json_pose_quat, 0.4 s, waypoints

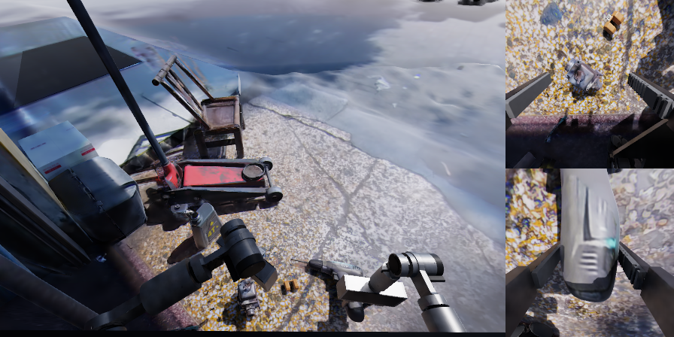R 390 -307 76, 0 6 -100, -11 -99 -6, 54. L 430 12 216, 10 -12 -99, -65 -76 2, 86. Base. Camera 145 -1 941, 71 2 -70, 1 -100 -2
{"right": {"position": [0.390, -0.307, 0.076], "rotation": [0.031, -0.998, 0.056, 0.000], "gripper": 0.054}, "left": {"position": [0.430, 0.012, 0.216], "rotation": [0.038, 0.935, -0.347, 0.067], "gripper": 0.086}, "base": [0.000, 0.000, 0.000]}

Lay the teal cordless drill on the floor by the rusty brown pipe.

{"right": {"position": [0.446, -0.323, 0.135], "rotation": [0.067, -0.995, 0.078, 0.000], "gripper": 0.012}, "left": {"position": [0.434, 0.003, 0.230], "rotation": [0.077, 0.879, -0.456, 0.119]}, "base": [0.000, 0.000, -0.002]}
